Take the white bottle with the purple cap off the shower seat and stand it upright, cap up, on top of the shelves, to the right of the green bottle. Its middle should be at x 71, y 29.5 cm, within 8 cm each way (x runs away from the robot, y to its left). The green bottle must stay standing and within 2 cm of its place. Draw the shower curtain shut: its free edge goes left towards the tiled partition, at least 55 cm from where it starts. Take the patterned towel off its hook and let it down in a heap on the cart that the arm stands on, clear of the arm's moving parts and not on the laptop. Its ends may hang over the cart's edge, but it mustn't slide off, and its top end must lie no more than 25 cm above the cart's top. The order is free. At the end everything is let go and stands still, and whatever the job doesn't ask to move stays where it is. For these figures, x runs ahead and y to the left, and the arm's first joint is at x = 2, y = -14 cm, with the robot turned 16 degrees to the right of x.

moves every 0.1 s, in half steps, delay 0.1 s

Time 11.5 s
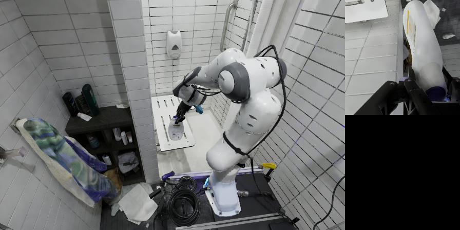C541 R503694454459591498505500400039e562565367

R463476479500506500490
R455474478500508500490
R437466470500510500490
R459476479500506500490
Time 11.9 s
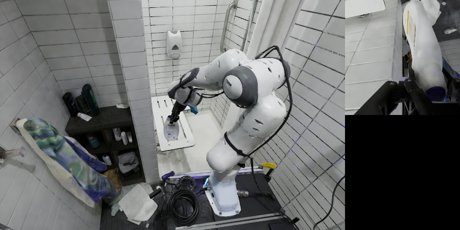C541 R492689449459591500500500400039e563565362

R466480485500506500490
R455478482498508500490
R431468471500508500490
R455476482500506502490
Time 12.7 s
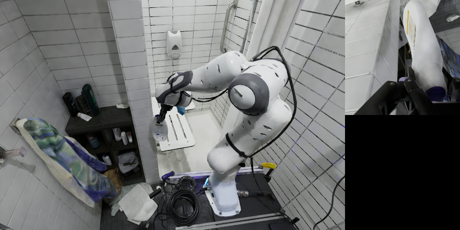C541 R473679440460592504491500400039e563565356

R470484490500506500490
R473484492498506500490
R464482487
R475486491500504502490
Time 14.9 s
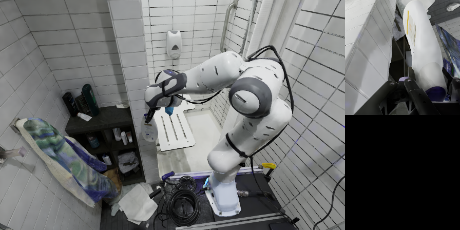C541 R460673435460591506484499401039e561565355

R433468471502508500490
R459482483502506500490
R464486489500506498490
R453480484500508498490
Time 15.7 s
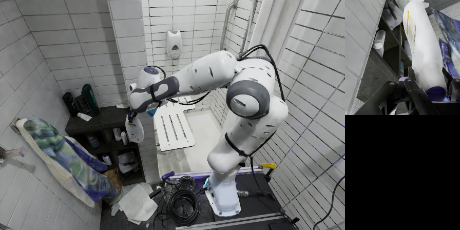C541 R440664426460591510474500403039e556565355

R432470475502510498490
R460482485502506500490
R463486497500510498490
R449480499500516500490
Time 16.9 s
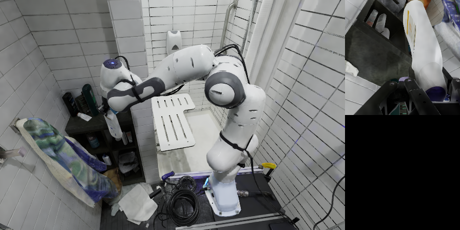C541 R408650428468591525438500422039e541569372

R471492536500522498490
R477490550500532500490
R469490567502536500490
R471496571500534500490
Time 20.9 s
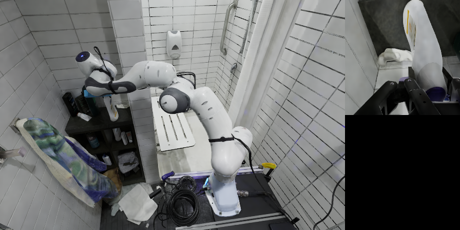C541 R394656473496591541400500490039e507601396

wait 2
R500500500500500500527
R500500500500500500527
R500500500500500500527
R500502498500500500520
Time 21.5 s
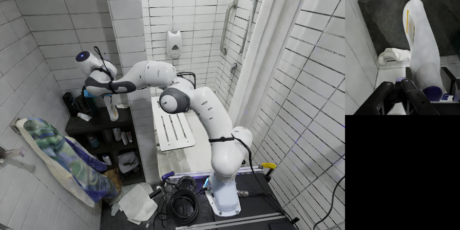C541 R394655473496591541400500491056e507601396

R500504498500500500510
hold
hold
hold
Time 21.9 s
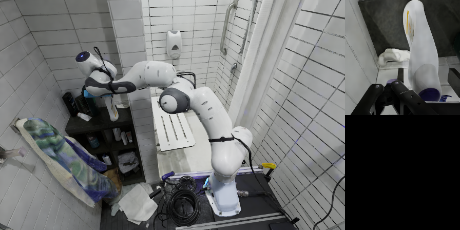C541 R394656473496591541400500491066e507601396

hold
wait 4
R501478492
R501456482
R508422458
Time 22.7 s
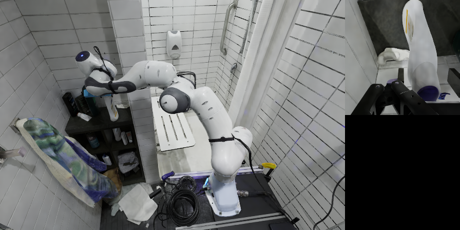C541 R394652471496591541400499491066e507599395

R513406446498498498500
R522428440495496497500
R529458446494494497500
R531480447494494499500
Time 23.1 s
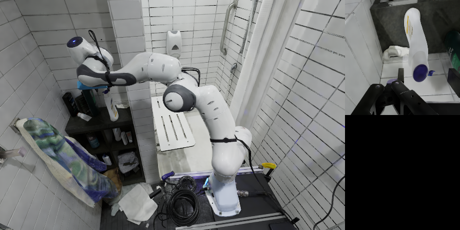C541 R398637459496592538401501488066e511592390

R522484467
R527486460496496499500
R528494452494494499500
R538490438494492499500
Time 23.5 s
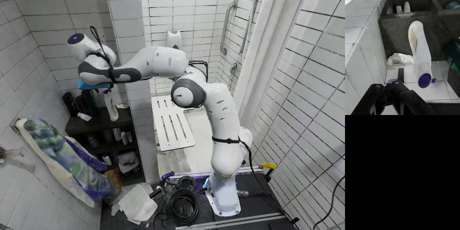C541 R403634450495594535401501485066e519584386

R530486457496494499500
R531494461494496499500
R535498459494496499500
R547488445494494499500
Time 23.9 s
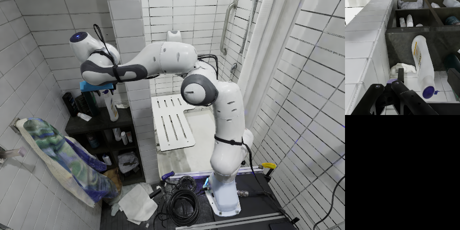C541 R410632441495595531402501482066e527577380

R533488459
R539496474496500501500
R552502483496504499500
R569492472
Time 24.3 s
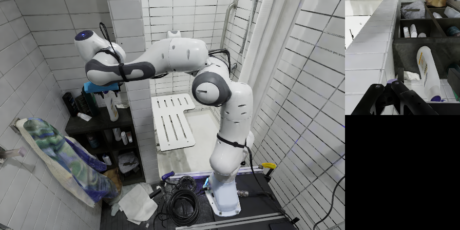C541 R420631435496596528402501482066e535572374

R545490474500502500500
R543500492498506500500
R555504504498510498500
R573496504500510498500
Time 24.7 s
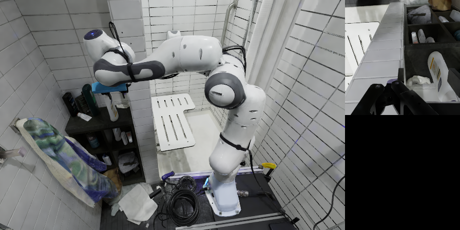C541 R431630432498596527401501488066e544568367

R549494491
R545502502502508500500
R553506517500512500500
R571500520502514500500
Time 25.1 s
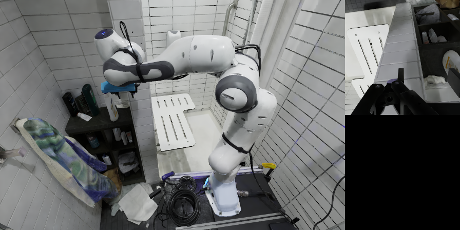C541 R443629433501596528400502495066e551566361

R547496506502508500500
R542502510502510500500
R549506521502514500500
R569502531504514499500
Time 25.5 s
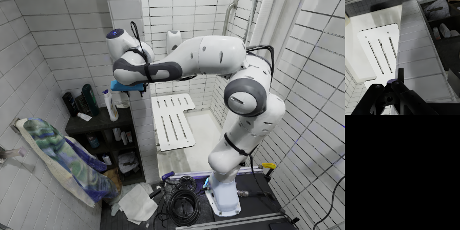C541 R455629437504596528400502505066e556565356

R544498512504508499500
R540500513502510500500
R549504521502514498500
R571502531504516497500
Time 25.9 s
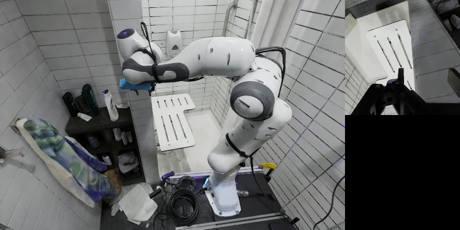C541 R466630441507595530401502515066e561565352

R545500516504510497500
R540500515504510499500
R552502523504514499500
R571502531504516497500
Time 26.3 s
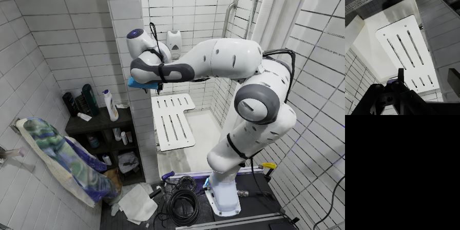C541 R477630445510595531403502525066e564565349

R545500518504508497500
R539500517504510497500
R552500523504514499500
R571500531504516497500
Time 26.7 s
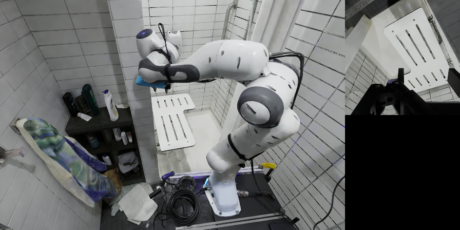C541 R488630450514594531406502535066e566566346

R545500518502508498500
R541500517504508497500
R552500523504514499500
R571500531504516497500
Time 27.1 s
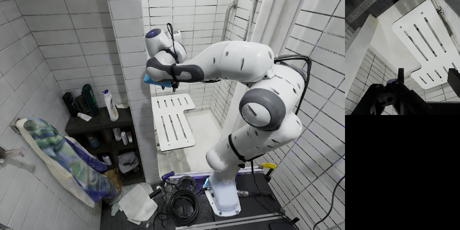C541 R500631454518593531410502544066e568566343

R543500520504510497500
R541500517504510497500
R553500521504512497500
R571500529504514497500
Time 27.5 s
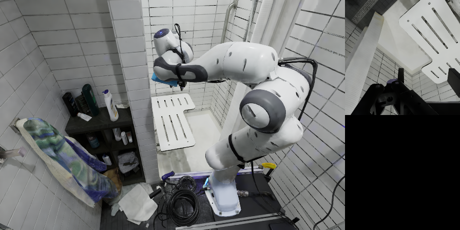C541 R511631459521593531415502552066e568567341

R543498520504508497500
R541498517506508497500
R553498521505512495500
R573498528505514495500
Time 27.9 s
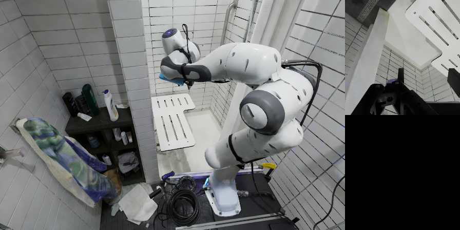C541 R522631463525591531420502560066e569567339

R543498520504508497500
R541496517505508495500
R555494519507510493500
R574496526507512493500
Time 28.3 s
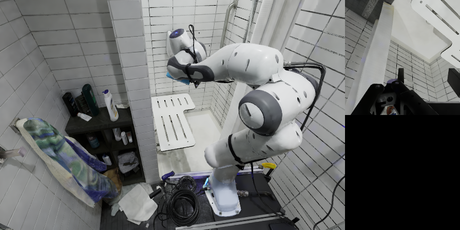C541 R534631467531590532425502566066e568568338

R545496518505506495500
R543496516505506493500
R553492517507508493500
R574492524507510491500
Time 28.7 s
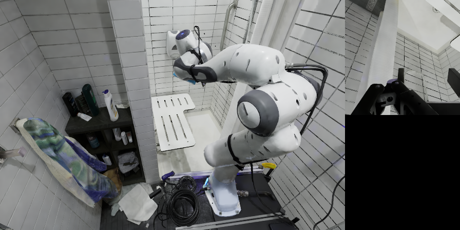C541 R545631471536587533430502571066e568568337

R547494516505504495500
R542494514505504493500
R557490518509506491500
R574490524511508488500
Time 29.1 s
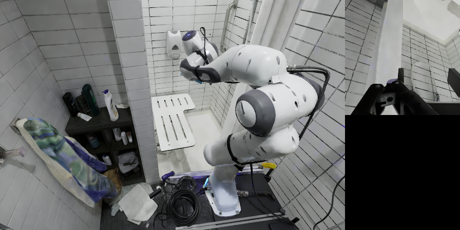C541 R557629474542584535434502575066e567568336

R545496516507504493500
R542492512507504491500
R557486514509504489500
R575486520510506486500
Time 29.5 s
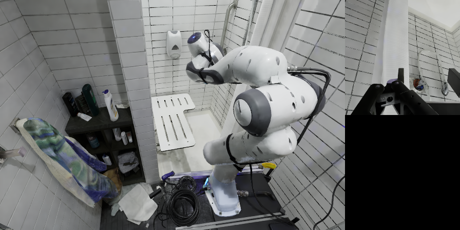C541 R568628477548579538437501578066e566568335

R549494515507502491500
R542490514507502489500
R555486517508504487500
R575486520512506484500
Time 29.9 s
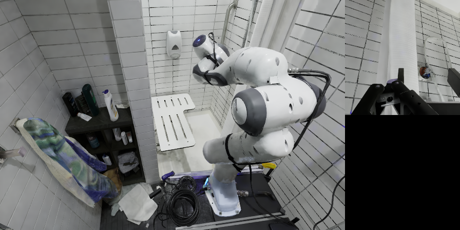C541 R580626480555573540440502580066e565568335

R549492515509502491500
R544492514507502491500
R555486517508504487500
R569484521510504484500
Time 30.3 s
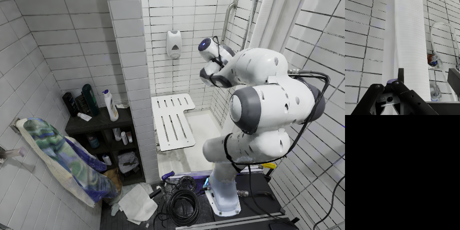C541 R592624482561566543442501582066e564568335

R547494518507502491500
R536490513507502491500
R534488511507502491500
R534492513505502491500
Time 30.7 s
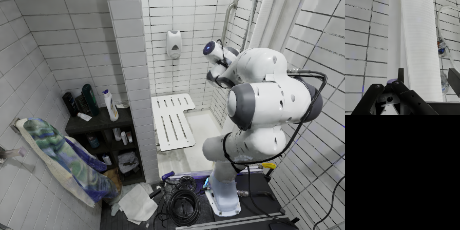C541 R601623484566560545444500583066e562568337

R528494512503500494500
R522492511503500494500
R519492507503502495500
R515494508
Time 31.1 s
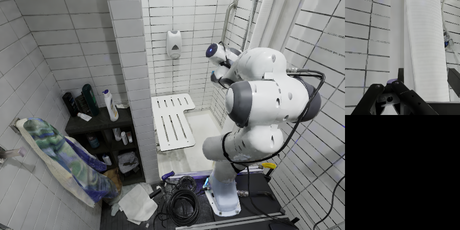C541 R606622485568557545445500583066e562568338

R513494508503500495500
R515492508503500495500
R515496508
R509496507501500496500
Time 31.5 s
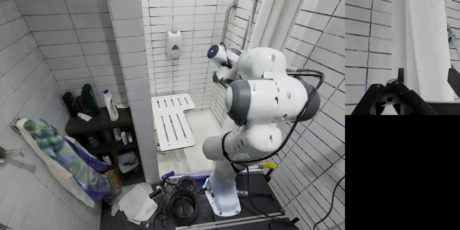C541 R609622486569556546445500584066e562567339

R505494507
R501496506
R501496504
R501496504
